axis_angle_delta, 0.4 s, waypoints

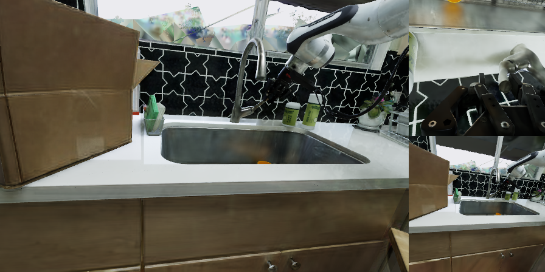R 477 682 377, 1 48 -88, -76 57 30, 42. Camera -517 424 489, 81 49 -32, 54 -83 10

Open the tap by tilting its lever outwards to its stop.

position: -1.5 -1.5 3.9; rotation: -0.47 -0.57 -0.67 0.9; gripper: 8.8
